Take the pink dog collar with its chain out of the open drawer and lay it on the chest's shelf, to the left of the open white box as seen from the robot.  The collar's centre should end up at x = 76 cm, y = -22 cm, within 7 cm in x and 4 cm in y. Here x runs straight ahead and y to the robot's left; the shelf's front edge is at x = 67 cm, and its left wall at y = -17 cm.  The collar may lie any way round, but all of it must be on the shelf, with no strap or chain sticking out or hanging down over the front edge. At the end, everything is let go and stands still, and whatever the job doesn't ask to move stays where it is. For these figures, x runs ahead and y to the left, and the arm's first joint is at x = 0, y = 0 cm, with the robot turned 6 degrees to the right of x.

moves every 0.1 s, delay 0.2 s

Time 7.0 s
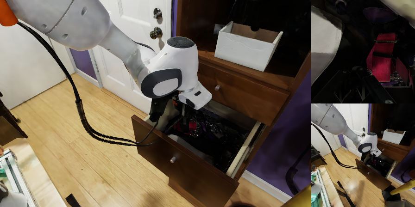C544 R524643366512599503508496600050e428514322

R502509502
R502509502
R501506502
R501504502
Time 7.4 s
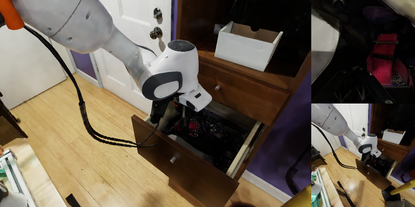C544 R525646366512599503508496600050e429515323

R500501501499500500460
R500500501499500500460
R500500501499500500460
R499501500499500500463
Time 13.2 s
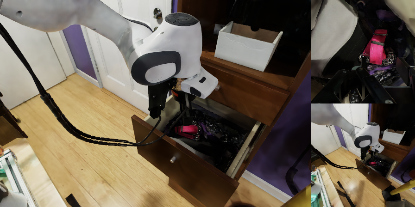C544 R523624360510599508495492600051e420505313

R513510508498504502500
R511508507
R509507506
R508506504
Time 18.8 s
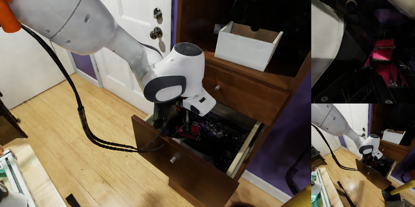C544 R525645363507600506503494600026e430514320

R504509499500499500475
R503509499
R503509498
R502509498
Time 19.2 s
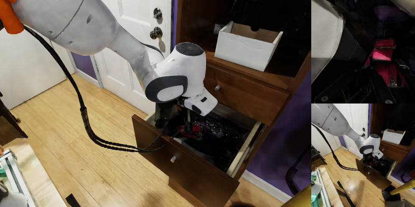C544 R526645363507600506502494600025e431515320

R502509498
R501509498
R501509498
R501509498
R501510498
R501510498
R501510498
R500510497
R500510497
R500505497
R499501497
R499493497
R498486497
R498486497
R498487496
R497487496
R496488496
R496488496
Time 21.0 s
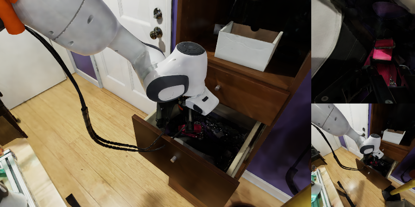C544 R527644363508599507503493600025e431515320

R495488497
R496489497
R497492497
R498496497
R498500497
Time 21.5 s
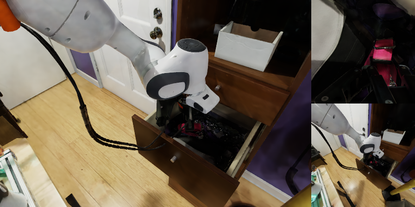C544 R526641363507600507502493600025e430514319

R498502498
R498503499
R498502499
hold
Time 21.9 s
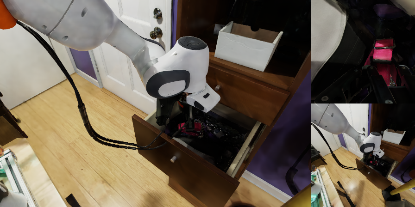C544 R526641362506600506502494600025e429513319

hold
hold
hold
hold
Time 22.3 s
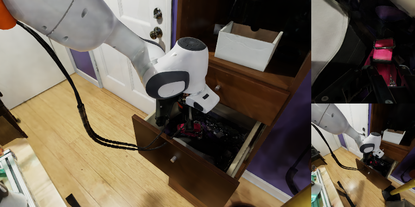C544 R525641362506600506501494600025e429513318

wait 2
R499489499500497498490
R496477497501493498490
R491462492502487496490
R485450488503481495490
R481445485503478494490
R478445484504476494490
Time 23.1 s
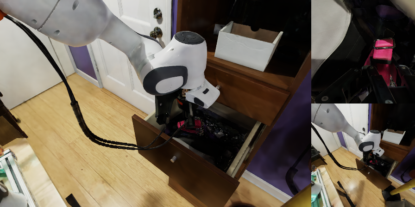C544 R525633362509599507490494599025e424509316

R478448487504475493490
R479452491504474493490
R482455495504474493490
R485456498504474492490
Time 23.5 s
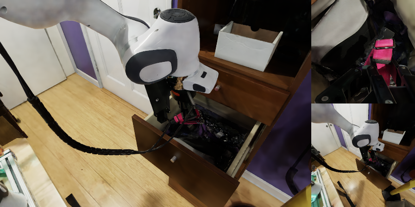C544 R521617357514598512465493594025e414501309

R488457501503474492490
R490457503503474491490
R492457505502475491490
R494456506502475491490
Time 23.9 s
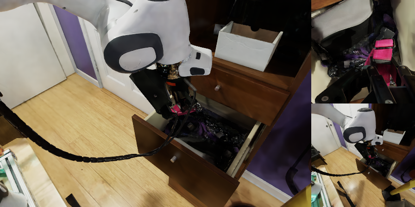C544 R517604357519596519441496581025e404496304

R496456508502475490490
R497456510501475490490
R499456513501475490490
R500455516500475490490
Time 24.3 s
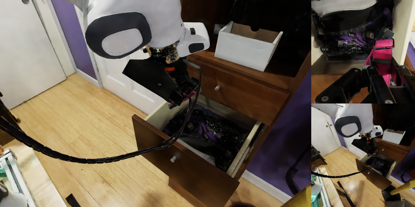C544 R517591358525594525423504564025e396494301

R503453519500475490490
R506450523500475490490
R510447528500475489490
R514444531500475489490
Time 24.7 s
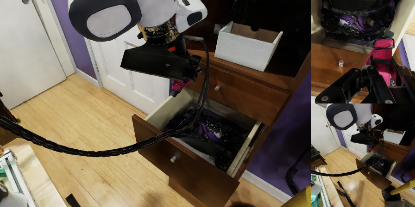C544 R517578361529591530411515543025e391492299

R518450532500479491490
R520455531500483493490
R517471524501489496490
R515485517501493499490
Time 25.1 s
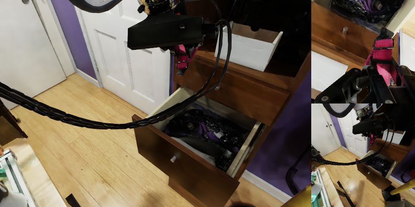C544 R519563368533588535406526523025e389492298

R512495512501495501490
R511499510501497501490
R511499510501498502490
R510498509502498501490
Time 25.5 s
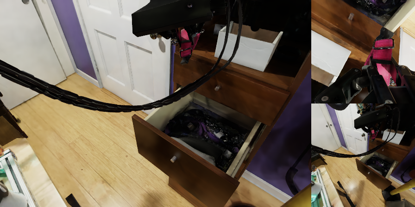C544 R520560370534587536406529519025e390492299

R510498509
R508497506
R505497503
R502497500
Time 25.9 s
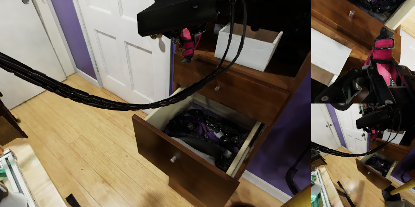C544 R522560373532587538406528518025e392493300

R499498499
R498499498
R498500498
R498500498
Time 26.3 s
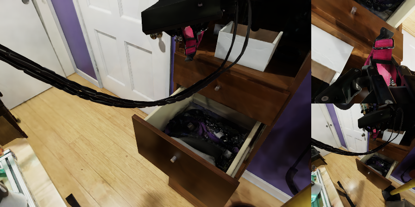C544 R523559373532587538405527518025e393493300

R498500498
R498500498
R498500498
R498500498
R497500498
R497500498
R497500499
R497501499
R497501499
R498501499
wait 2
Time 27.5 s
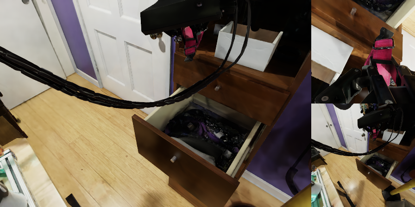C544 R522559373532587538405527518025e393493300

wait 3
R507500508
R512500515
R520500525
R528500532
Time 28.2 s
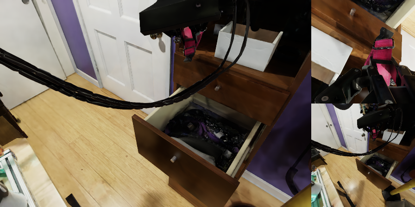C544 R522560373532587538405527517025e393493300

R536502538
R541503541
R543505543
R542506542498502501490
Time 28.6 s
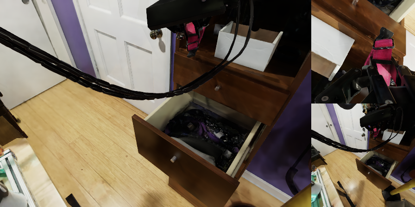C544 R527559381532586540405528516025e399495304

R534506533498502501490
R531506530498503501490
R528506526498503501490
R525506525498503501490
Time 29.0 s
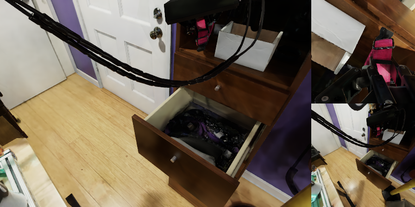C544 R534560390532586540405528515025e408498309

R522508523499503501490
R520510520499503501490
R518510517498503501490
R516509515498503501490
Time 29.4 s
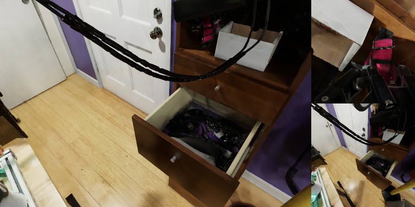C544 R539562395532586540405528516025e413501312

R513508513498503501490
R511509512498503501490
R510510511498503501490
R510512510498503501490
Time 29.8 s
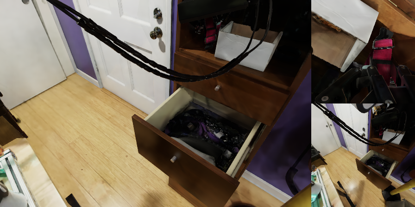C544 R541563397532586540405528516025e416502313

R509510509498503501490
R509508508
R508505508
R507504508
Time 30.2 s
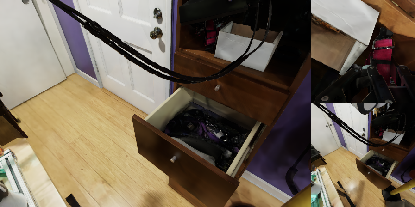C544 R541565397531586539405527516025e417503314

R507504508
R507504507
R506504507
R505503504
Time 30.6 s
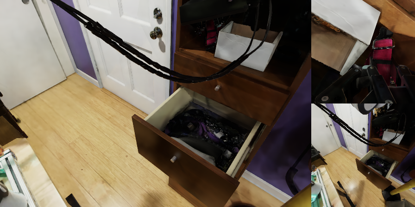C544 R542565398532587538405527516025e417504315

R503502501
R501502499
R500502498
R499502498
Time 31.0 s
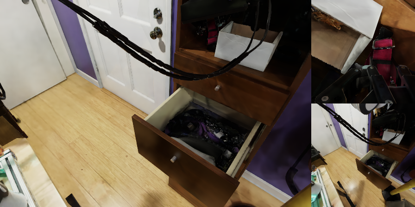C544 R543566400532587538405527518025e419505316

R499502498
R499502498
R499502498
R499502498
R499502498
R498502499
R498502499
R498502499
R498502499
R498502499
R498502499
R498502499
R498502499
R498502499500499500514
R498502499500499500511
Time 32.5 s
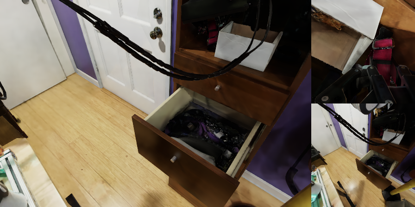C544 R543566400532587537405527518024e419505316

R498502499500499500511
hold
R501494501
R501493501
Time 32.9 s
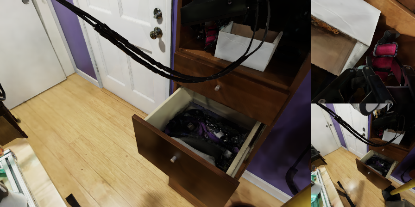C544 R543568399531588537405526518036e419505316

R501493501
R501493501
R501493501
R501495501
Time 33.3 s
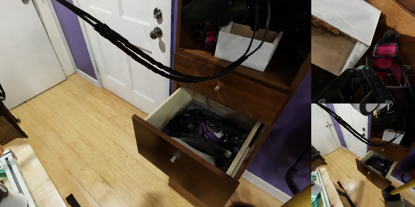C544 R543568399531588537405527517036e419505316

R502497501
R499493498
R496487494
R489478487
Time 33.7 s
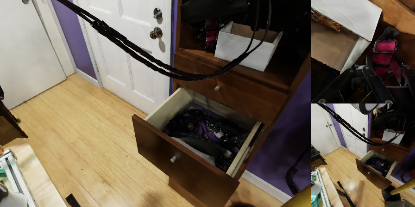C544 R543566399532587537405528517036e418504315

R481472481
R471475473
R463481467
R463488467
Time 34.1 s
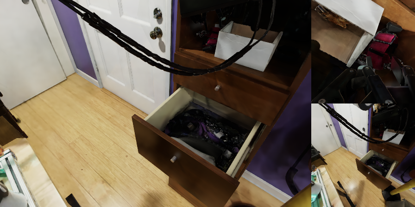C544 R541558396534586538406529517036e414502313

R460493465
R459496464
R461498465
R463499467
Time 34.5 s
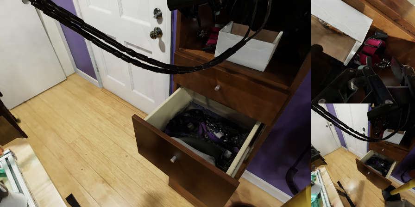C544 R533553386534586538406529517036e405497307

R467499470
R471499474
R475500478
R481501485
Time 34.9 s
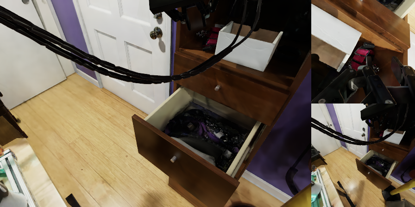C544 R525552377533587537406529517036e396494302

R484501488501500502540
R487501490501500502540
R488500490501500501540
R489499490500500501540
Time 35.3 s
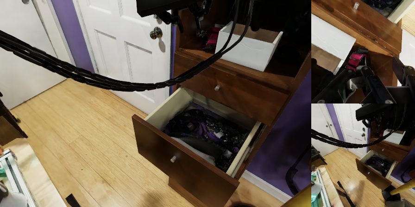C544 R521551373533587537406528517048e391492299

R490499491500500501530
R490499491501500501521
R491499491500500501512
R493499493
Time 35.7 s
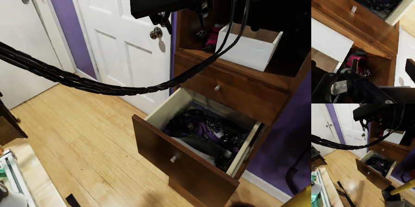C544 R519551371533587537406529517086e388492297

R495500496
R496500498
R497501498
R498500498
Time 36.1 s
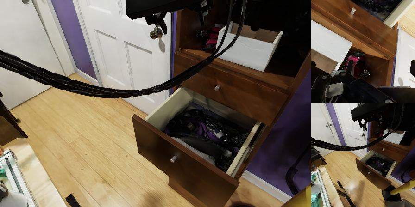C544 R517551370533587537406529518088e387492297

R498500498
R498500498
hold
hold
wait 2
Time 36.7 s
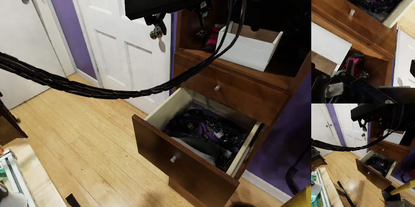C544 R517551369533587537406528517088e386492297

hold
hold
hold
hold
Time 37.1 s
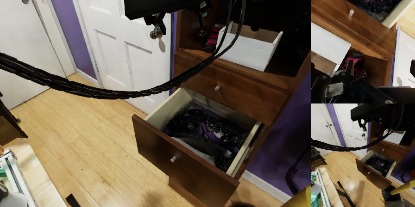C544 R517551369532587537406528517088e386492296

hold
hold
hold
hold
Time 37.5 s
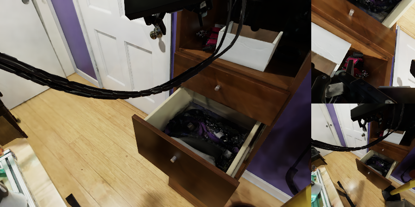C544 R517551369532587537406528517088e386492296

hold
hold
hold
hold
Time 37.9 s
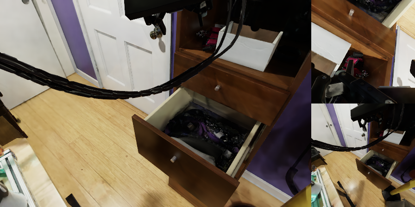C544 R517551369532587537406528517088e386492296

done
